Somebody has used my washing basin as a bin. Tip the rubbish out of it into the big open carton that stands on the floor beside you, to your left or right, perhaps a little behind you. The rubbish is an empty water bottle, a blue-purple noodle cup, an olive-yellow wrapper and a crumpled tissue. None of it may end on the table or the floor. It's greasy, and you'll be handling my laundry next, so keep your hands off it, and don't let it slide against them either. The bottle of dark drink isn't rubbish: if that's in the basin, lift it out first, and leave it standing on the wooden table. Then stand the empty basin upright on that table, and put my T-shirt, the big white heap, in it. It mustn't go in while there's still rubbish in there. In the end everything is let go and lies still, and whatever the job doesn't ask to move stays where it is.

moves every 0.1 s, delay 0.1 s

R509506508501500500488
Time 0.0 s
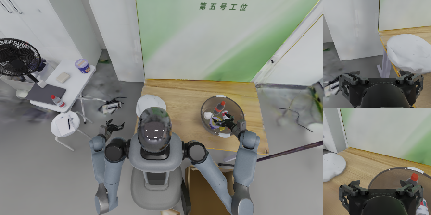C561 R607754372470556577593499537103e600727230 L415793377525556579596498471104e426760233

R519512516502500501488
R531520526502501501479e525488519
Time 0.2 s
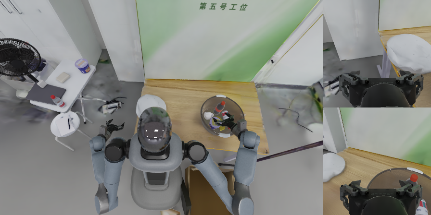C561 R610756375469555578593499538094e602727233 L415793377525556579596498471104e426760233

R539525532503501501486e530486526
R543531534502501502479
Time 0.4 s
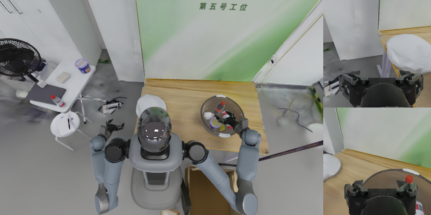C561 R617760382469553579593498538082e608725238 L415793377525556579596498471104e426760233

R547531535502502502486
R547529536503503502491
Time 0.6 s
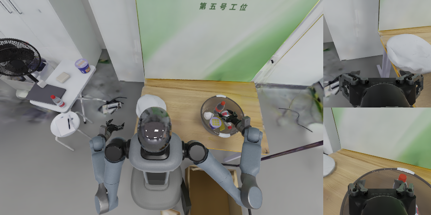C561 R626766389469551580593498537070e614725245 L415793377525556579596498471104e426760233

R546528535503503502500
R538524528501503502500
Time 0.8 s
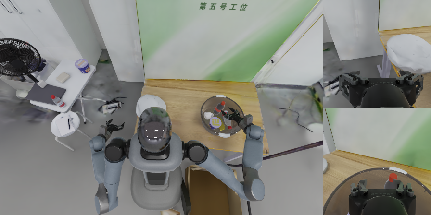C561 R634771396469548582593499536068e619725252 L415793377525556579596498471104e426760233

R531518522500503501500
R517510511
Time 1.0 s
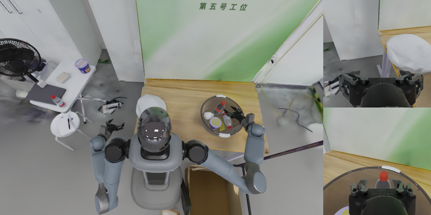C561 R640775401470547583594499534068e623724257 L415793377525556579596498471104e426760233

R507504503
hold
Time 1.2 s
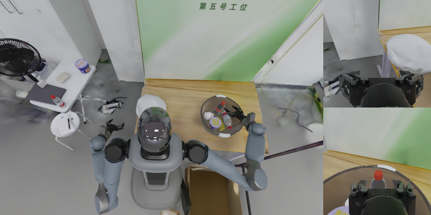C561 R642776401471548583594499534068e623724259 L415793377525556579596498471104e426760233

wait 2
R496507511
R492513522
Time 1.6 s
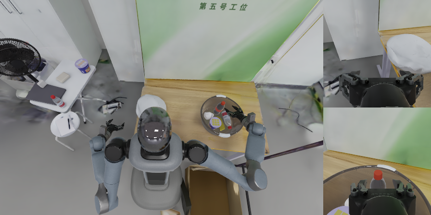C561 R642777403471547583594499533068e624724261 L415793377525556579596498471104e426760233

R487518531
R486521536
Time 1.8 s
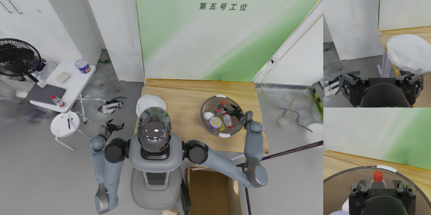C561 R640780410471547583594499533068e627722266 L415793377525556579596498471104e426760233

R488518530
R492514522
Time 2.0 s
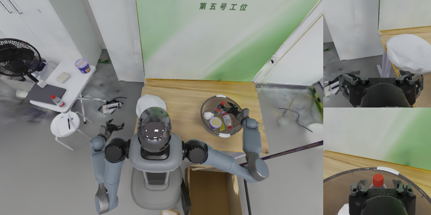C561 R637784417471547583594499534068e629720272 L415793377525556579596498471104e426760233

R497508511500500500460
R499503503500500500460
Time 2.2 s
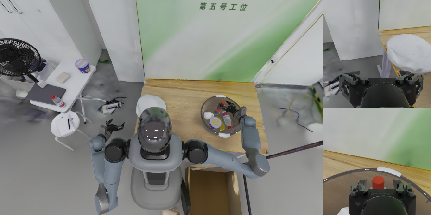C561 R636785420471547583594499534058e630719275 L415793377525556579596498471104e426760233

R501501499500500500460
R500500499500500500462
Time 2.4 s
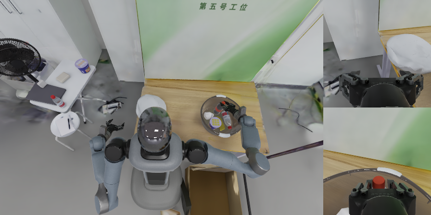C561 R636785420471547583594499534032e631719276 L415793377525556579596498471104e426760233

R500500500500500500469
R500500500500500500470
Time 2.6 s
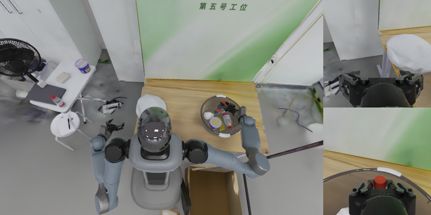C561 R636785419471547583594499534032e631719276 L415793377525556579596498471104e426760233

R500488500500500500470
R500475500
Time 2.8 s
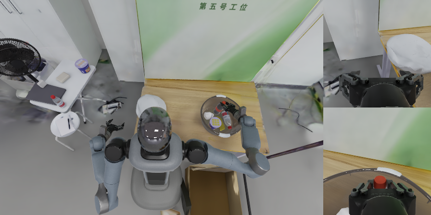C561 R637785419471548583594500533032e630719275 L415793377525556579596498471104e426760233

R499458502
R498449503
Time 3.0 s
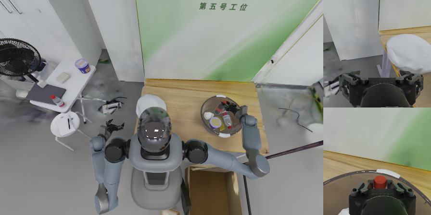C561 R637778419471548583594500533032e630720273 L415793377525556579596498471104e426760233

R498453503
R497461502
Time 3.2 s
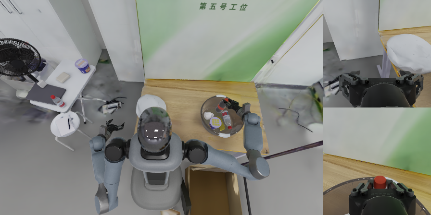C561 R637768419471548583594500533032e629720272 L415793377525556579596498471104e426760233

R498479501
R498491501
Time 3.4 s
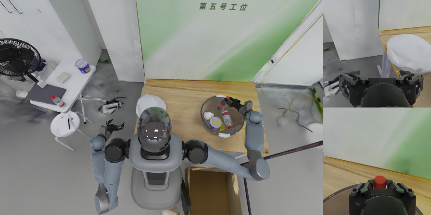C561 R637764419471547583594499533032e629721271 L415793377525556579596498471104e426760233

R498498500
R498497501
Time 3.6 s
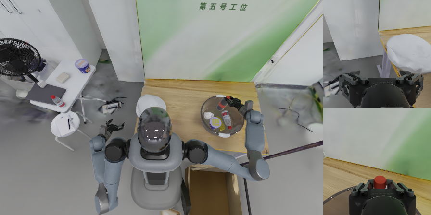C561 R636764419471548583594499533032e629721271 L415793377525556579596498471104e426760233

R499497501
R499497501
R499497501
R499498501
hold
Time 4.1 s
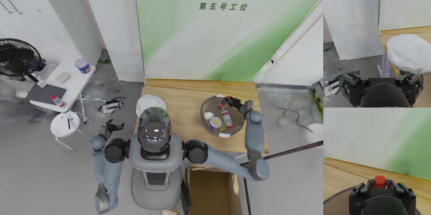C561 R636764419471547583594499533032e629721271 L415793377525556579596498471104e426760233

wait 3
R500485501
R500471502
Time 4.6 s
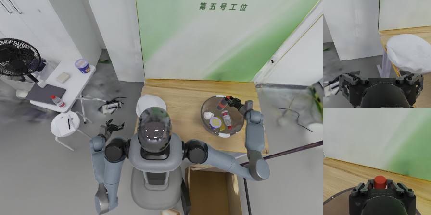C561 R636762419471548583594500533032e629721271 L415793377525556579596498471104e426760233

R500453510
R499445516
